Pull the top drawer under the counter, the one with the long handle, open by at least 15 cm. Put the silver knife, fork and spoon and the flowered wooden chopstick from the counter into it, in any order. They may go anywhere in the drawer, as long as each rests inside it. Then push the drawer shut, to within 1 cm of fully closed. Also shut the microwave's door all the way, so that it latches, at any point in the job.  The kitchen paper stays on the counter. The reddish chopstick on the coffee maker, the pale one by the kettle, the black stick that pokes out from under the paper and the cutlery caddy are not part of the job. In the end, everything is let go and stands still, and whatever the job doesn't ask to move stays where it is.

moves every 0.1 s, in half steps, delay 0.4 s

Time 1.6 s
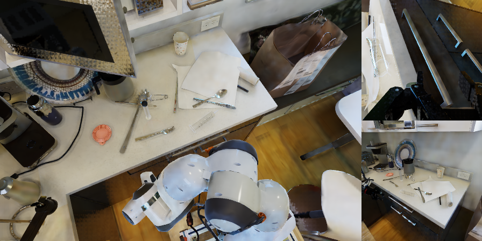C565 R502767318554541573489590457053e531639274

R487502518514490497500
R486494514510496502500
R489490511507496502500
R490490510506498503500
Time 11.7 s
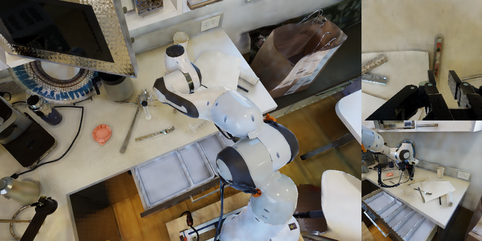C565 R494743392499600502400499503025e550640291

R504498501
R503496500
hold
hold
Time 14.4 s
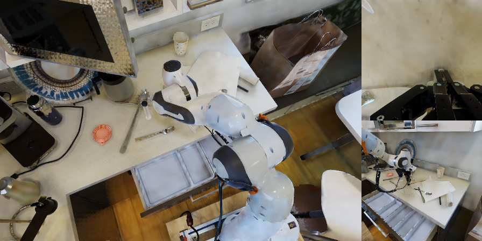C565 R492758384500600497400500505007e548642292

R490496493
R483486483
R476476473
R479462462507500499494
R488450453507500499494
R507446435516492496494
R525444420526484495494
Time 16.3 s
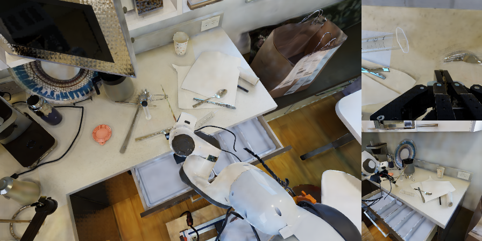C565 R500736349495584553408517464007e561625236

R503498492507494499494
R503500492506494500494
R503500492506496500494
R503498494
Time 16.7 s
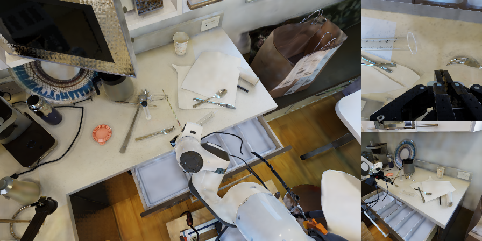C565 R504734344494580559410521462007e562627224

R501498496
hold
hold
hold
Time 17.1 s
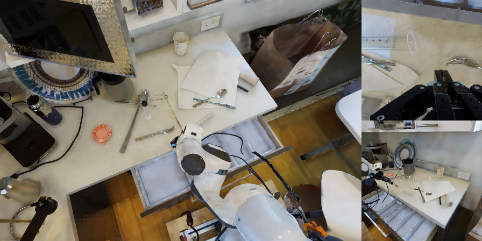C565 R504734344492579561411522460007e562627223

hold
hold
hold
R497502486492492494494
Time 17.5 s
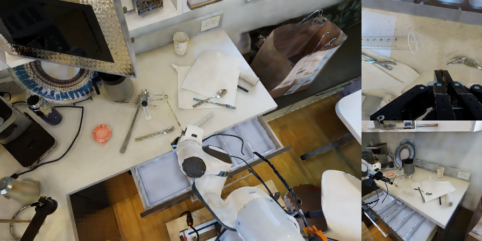C565 R505734343492578562411522460007e562628222

R498504469485484490494
R498506435471466478494
R500510405458452471494
R500514380448440464494
R501516363443432464494
R501524357440426467494
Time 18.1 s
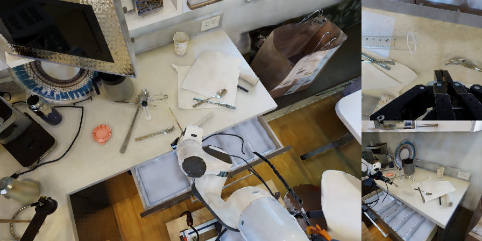C565 R504734342492580559413523457007e566628222

R501530354438424471494
R503550354438422479494
R505564356438422485494
R505588378444432491494
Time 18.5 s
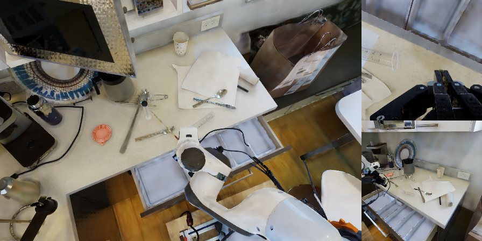C565 R505736327495592538432525431007e582628225

R504608398451444495494
R500628434460462497494
R493640462470476498494
R487642484479488498494
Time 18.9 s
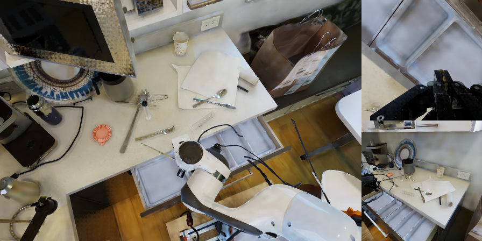C565 R506743308498599512462510408007e591629231

R486642497483494497494
R477632508485500496494
R470622515487502496494
R466610522490504493494
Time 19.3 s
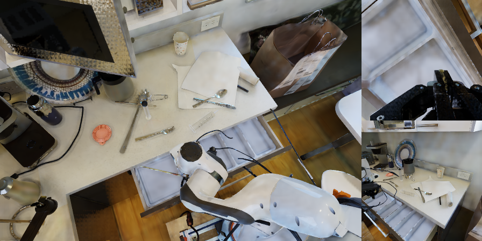C565 R507758299498600496479496402007e586627241

R466602528493504493494
R471596525496502493494
R480592522496500493494
R487582515497498494494
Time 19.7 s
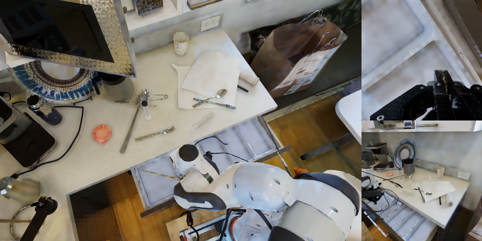C565 R504775298497599490477490403007e566625253

R490570510499496496494
R491556506
R494542506
R497528506
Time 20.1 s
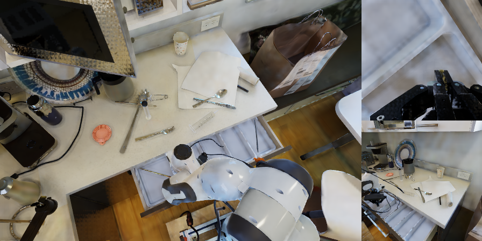C565 R501786301498599488473488404007e548628260

R498520507
R499514504
R499510504
R499510501
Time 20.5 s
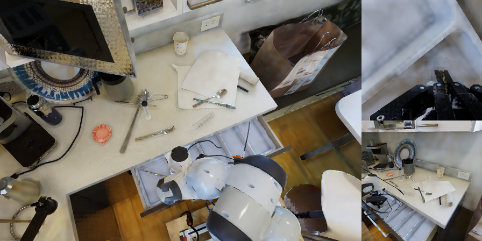C565 R500793301500599489474489404007e538631262

R499510501
R499510501
R499508501
R500506500
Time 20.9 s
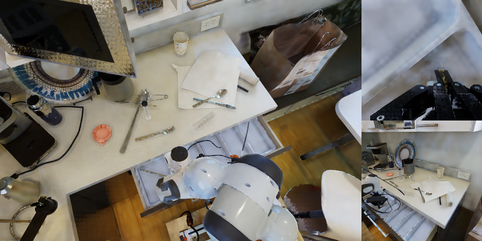C565 R500794302500599489474489404007e536632263

hold
hold
hold
hold
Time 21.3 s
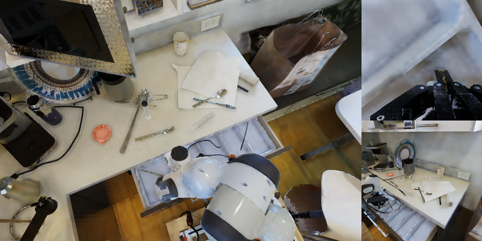C565 R500795302500599488475488404007e535633263

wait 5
R499496499499500501514
R499496499499500501514
R499476499499500501513
R499456499
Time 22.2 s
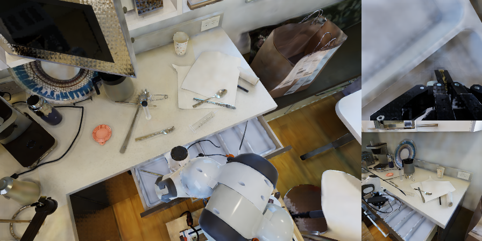C565 R500796302500599488475488404007e534633264

R500426500
R503400500
R503360497
R504330493499504504500
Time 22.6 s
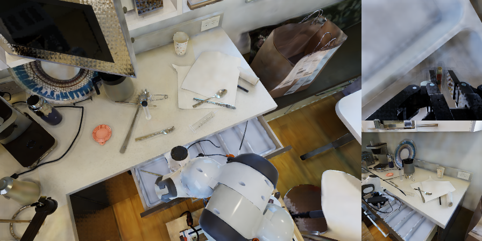C565 R499795302500599488475488404021e536632263

R503310500501500504500
R501302513506496503500
R487326552520478497505
R469354589531462492505
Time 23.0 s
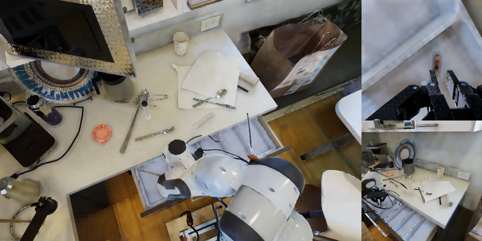C565 R498782304501599487477488403020e548628260

R450400624538450485507
R434438648543442481500
R425470667536444479505
R420492678529448481500
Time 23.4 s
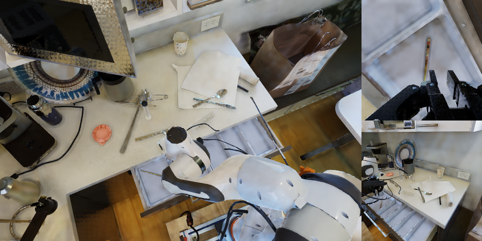C565 R495755308498599490485490402023e571624251

R420506673519458485500
R424516666513466487500
R437520633507476490500
R449520605504484493500
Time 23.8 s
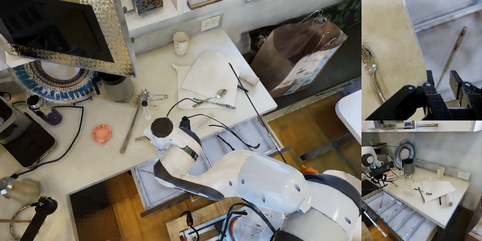C565 R485741325500600508511508401030e568625252

R466518569503490494500
R480514542501494496500
R490512524
R496510515
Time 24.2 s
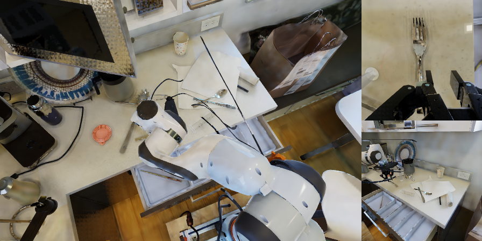C565 R476741345503599514528513405031e553627259

R498508513
R500510511
R500510511
R498508507
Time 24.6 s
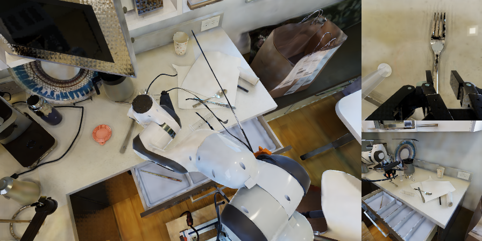C565 R473742351503599515531514406031e547628262

R499506504
hold
hold
R500496497
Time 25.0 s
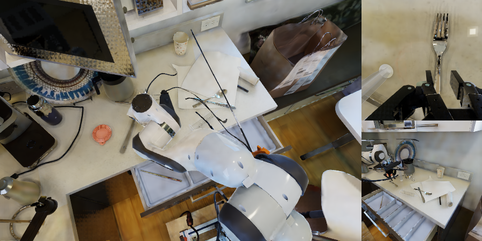C565 R473742352504599515532513406031e546629263

R500496497
R501498496
R501498496
R501498496
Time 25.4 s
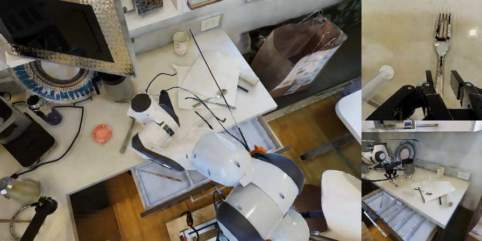C565 R472743352504599515532513406031e545629264

R501498496
R501498496
R501512496
R500526497
R499548496
R496570499
R494572503
R493568504
R493552504
R493538504
R494528503
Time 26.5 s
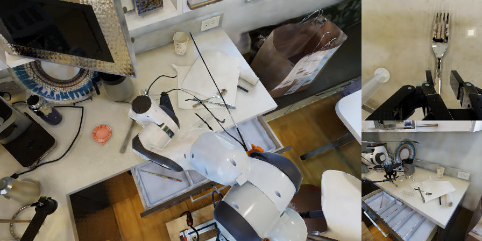C565 R473748352505599514531512406031e543630264

R494522503
R494518503504500504470
R494516503504500504470
R496512501503500503473
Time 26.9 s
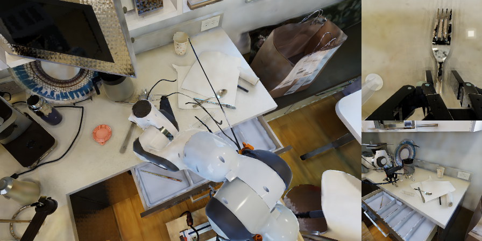C565 R473755352506599514532512406031e539632266

R496510501503500503483
R496510501503500503493
R497508503503500503493
R500488500503500503493
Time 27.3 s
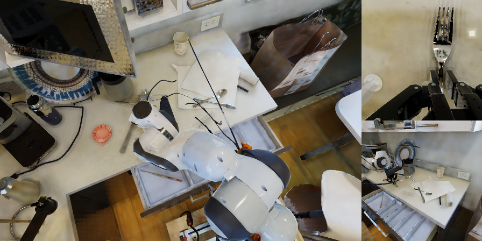C565 R472756352505599515532512406013e539632267

R503468497
R514452480
R529436464
R539442454500502500493
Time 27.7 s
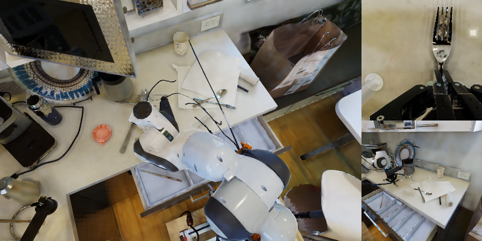C565 R472756352505599515532513406007e539632266

R546450450
R540464461
R532476472
R523484483501504496493
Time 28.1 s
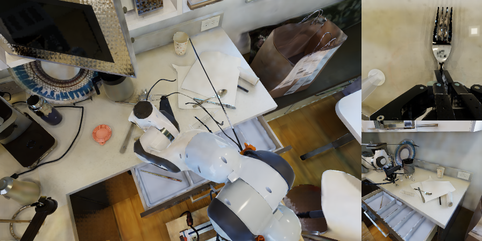C565 R472752351503599516532514406007e541631265

R519486490503504494493
R516486493503504494493
R514486495503504494493
R511486495
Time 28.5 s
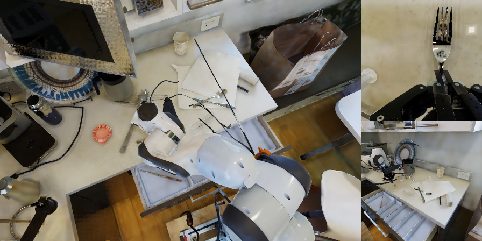C565 R475749346502599515532513406007e548628262

R509488497
R506494497
hold
hold
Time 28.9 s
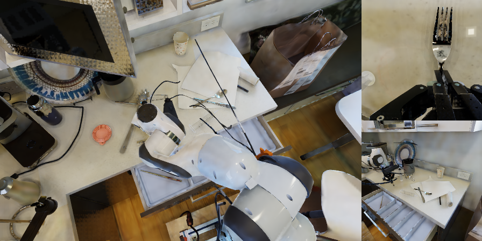C565 R476748346504599515531514406007e549628261

hold
R497502503
R497502503
R497502503
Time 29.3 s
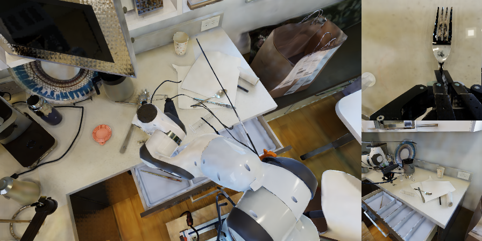C565 R477747345504599516530514406007e550627261

R499502504
R499502504
R499502504
R497502503
R497502503
R502500479496506501493
R508500456493512501493
R521500407489526503493
R533498362484536504493
R542500325482546504494
R549504304482552504493
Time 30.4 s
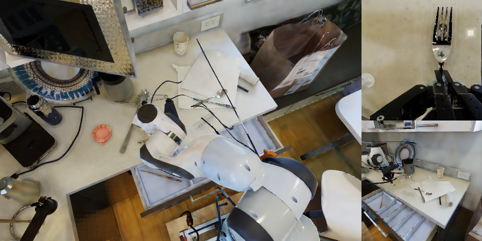C565 R478747345505599515529513405007e551627260

R544528310483550503493
R538552324484546501494
R523586366487532501493
R507610401490522504493
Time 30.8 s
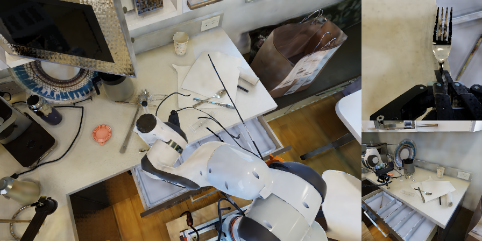C565 R481749329508599509513508401007e555626256

R492630438494514506493
R482644459494508506493
R478648471496506504493
R475648477
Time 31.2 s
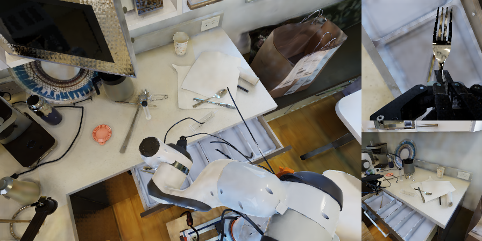C565 R486757306511599502493503400007e561625251

R475626483497502500494
R479602487
R479578493
R480560500
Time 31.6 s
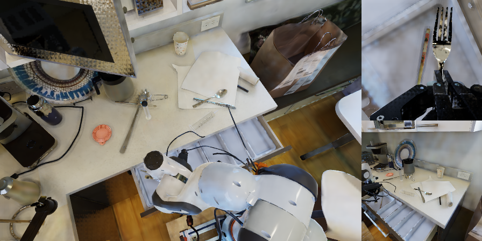C565 R486775300509600500491501400007e550627256

R482544501500506503493
R484534504500506503494
R486522503
R487512501
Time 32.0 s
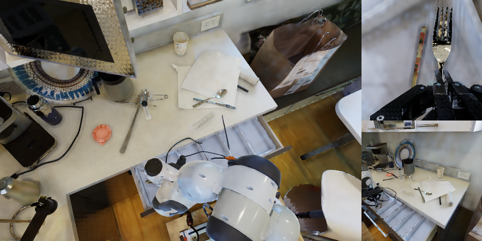C565 R485790297510599500492500400007e536632262

R487506501
R490504501
R490504501
R490504501
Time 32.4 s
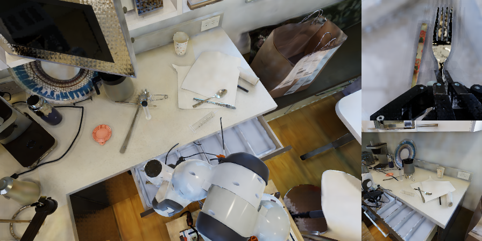C565 R484795297510599500491500400007e531634264

R492504500
R494504500
hold
hold
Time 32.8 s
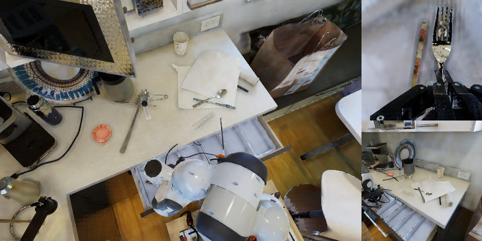C565 R484795298509600499490500400007e531635264

hold
hold
hold
hold
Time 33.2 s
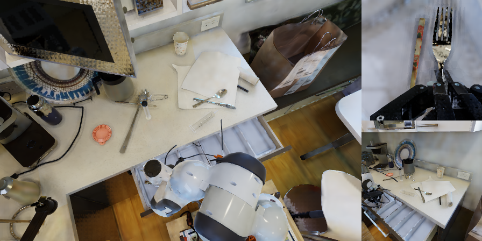C565 R482795297509600499489500401007e530635264

hold
hold
R501500501500498500522
R501500501500498500522
R503482500500498500521
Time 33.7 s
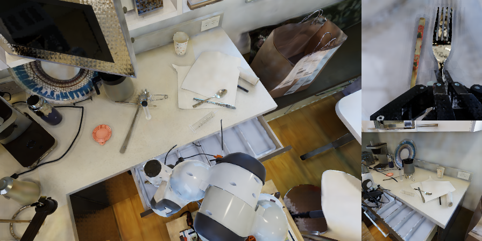C565 R482795297509600499489500401007e530635264

R500462500500498500511
R499432501
R501406501497498500500
R506362503
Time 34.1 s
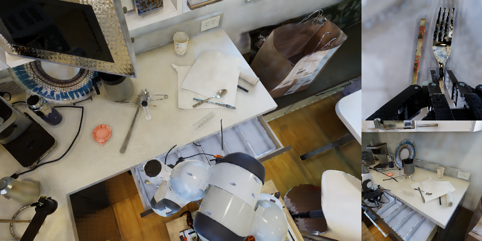C565 R483796298509600499489500401022e530635264

R508328506
R515302513497498500500
R524292519497498500500
R545310549497494497500
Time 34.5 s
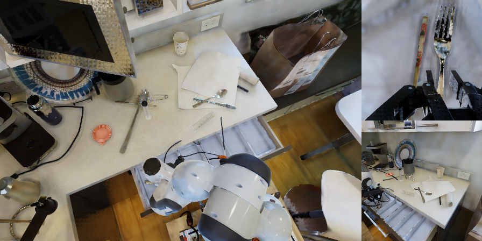C565 R482791298509600499489500401029e535633262

R561334577499494493500
R582378616500492489500
R594414643500490483500
R598440658500488480500
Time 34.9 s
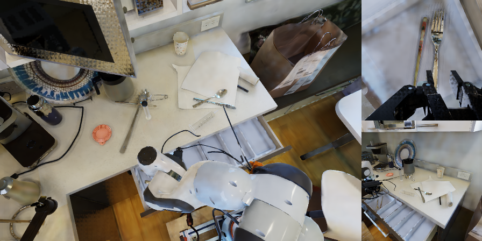C565 R480767301508600497490497401029e551626255

R598454664500488477500
R595462667502486479500
R592466670502484479500
R595470670502480482500
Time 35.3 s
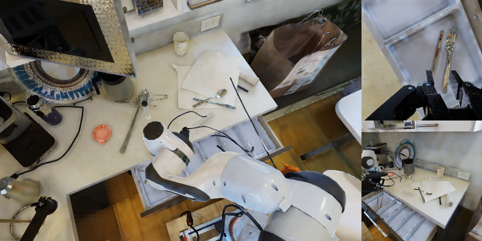C565 R489749316510599495494496400029e562625252

R597472668500478486500
R601476667500476492500
R604478667500474494500
R604482664499470501500
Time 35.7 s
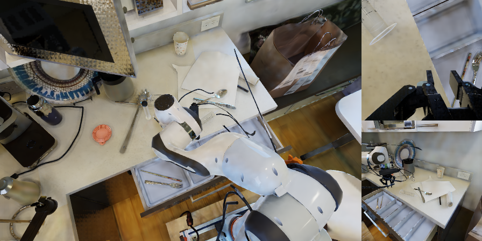C565 R502744339516599496501496400029e559626258

R600486663498466507500
R595494661498464516500
R597500660498462521500
R586502645498464521500
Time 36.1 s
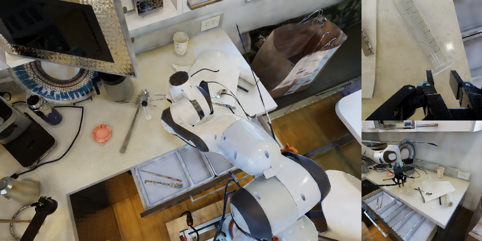C565 R517742363518598498513496401029e554628266

R579504633497466520500
R555502603498474516500
R536500577497480511500
R514498543497488506500
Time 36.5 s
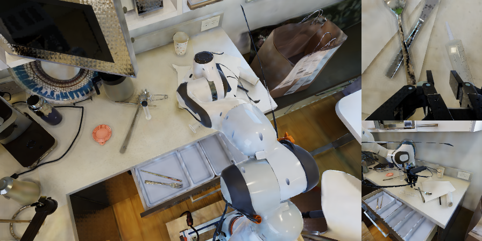C565 R532741386509600500532497405029e551632276

R498492521496494504500
R491490506
R493488498
R499488496
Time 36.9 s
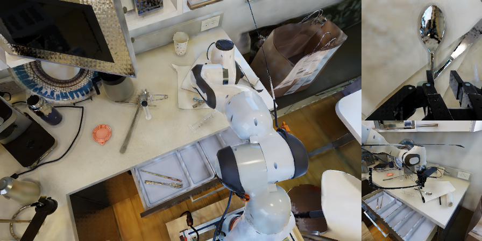C565 R542743401502600502544501410029e550637286

R500488494
R501490496
R500492497
R500496497
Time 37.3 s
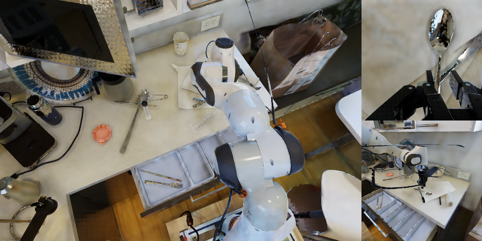C565 R541743403501600502546501411029e550639288

R499498496
hold
hold
hold
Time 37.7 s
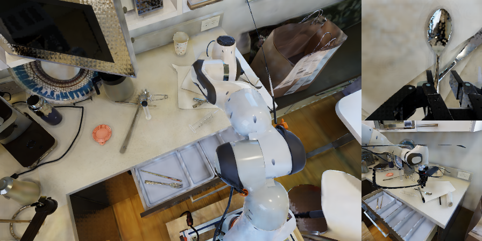C565 R542742403500600500545500411029e550639289

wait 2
R503514497500500500491
R503528497500500500491
R504550499500500500493
R506568503
R506572509
R504566510
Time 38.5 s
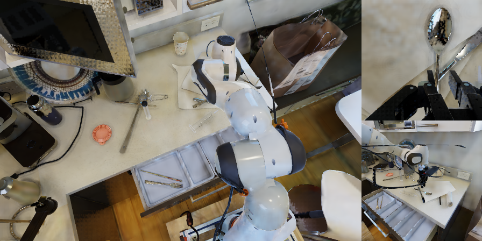C565 R541742403500600499546500411023e550639289

R503552511
R500538511
R500528511
R501522510
